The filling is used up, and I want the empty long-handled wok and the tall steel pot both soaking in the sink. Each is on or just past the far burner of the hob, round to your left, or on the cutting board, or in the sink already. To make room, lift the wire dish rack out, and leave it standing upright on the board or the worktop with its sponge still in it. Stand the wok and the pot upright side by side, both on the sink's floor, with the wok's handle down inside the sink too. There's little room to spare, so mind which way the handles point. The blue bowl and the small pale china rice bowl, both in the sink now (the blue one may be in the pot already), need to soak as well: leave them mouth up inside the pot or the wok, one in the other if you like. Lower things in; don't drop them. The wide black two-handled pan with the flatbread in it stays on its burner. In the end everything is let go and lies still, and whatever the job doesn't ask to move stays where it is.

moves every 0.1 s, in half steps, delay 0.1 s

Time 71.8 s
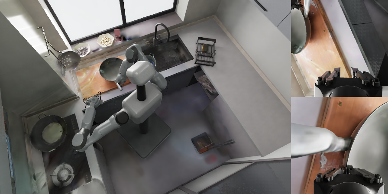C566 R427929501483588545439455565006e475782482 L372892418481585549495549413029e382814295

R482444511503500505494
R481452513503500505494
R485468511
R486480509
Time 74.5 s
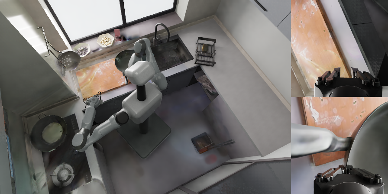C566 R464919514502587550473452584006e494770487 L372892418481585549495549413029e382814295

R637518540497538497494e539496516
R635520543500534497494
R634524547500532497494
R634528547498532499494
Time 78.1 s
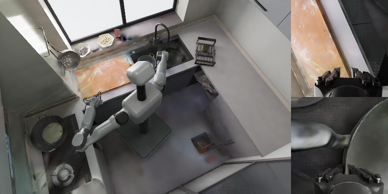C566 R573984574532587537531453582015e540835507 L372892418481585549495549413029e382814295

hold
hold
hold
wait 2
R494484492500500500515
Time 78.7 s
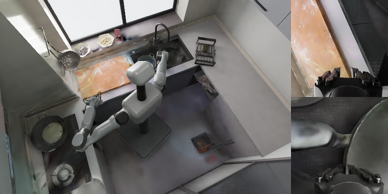C566 R574984574532587537532453583015e540833507 L372892418481585549495549413029e382814295

R488468487500500500515
R476442476500500500511
R468422470
R468402475
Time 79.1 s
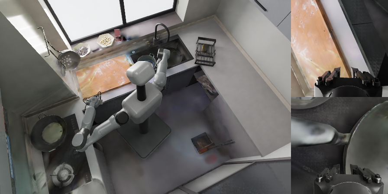C566 R571976570534587537530453583029e543825508 L372892418481585549495549413029e382814295

R479390484503504503500
R485382481514518499500
R482380471522528496500
R473394464525532495500
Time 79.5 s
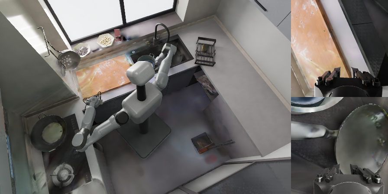C566 R570953565540583539535446577029e554808505 L372892418481585549495549413029e382814295

R473406464525532495500
R477434469518524497500e487470499
R480452480513516498500e469470505
R491470498507506495500
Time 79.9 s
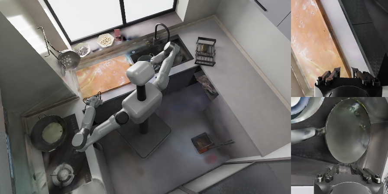C566 R567936557552574542547434558029e558801502 L372892418481585549495549413029e382814295

R492490503
R497498503
R497498503
R497498503
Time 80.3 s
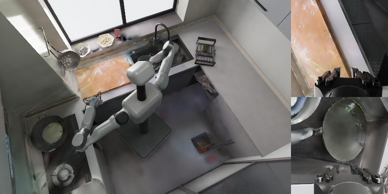C566 R566934557554573542547433557029e556799503 L372892418481585549495549413029e382814295

R497498503
hold
hold
hold
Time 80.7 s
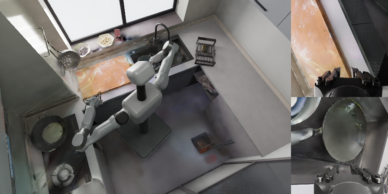C566 R566934557554573542547432556029e556799503 L372892418481585549495549413029e382814295

hold
hold
hold
hold
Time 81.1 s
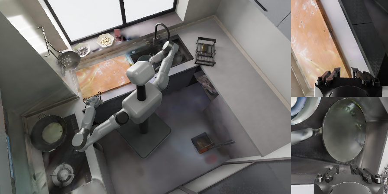C566 R566934557554573542547432556029e556799503 L372892418481585549495549413029e382814295

hold
hold
hold
hold
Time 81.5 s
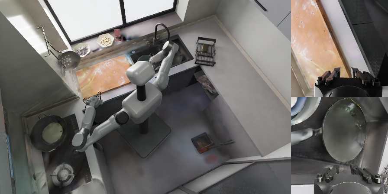C566 R566933557554573542547432556029e556799503 L372892418481585549495549413029e382814295

done
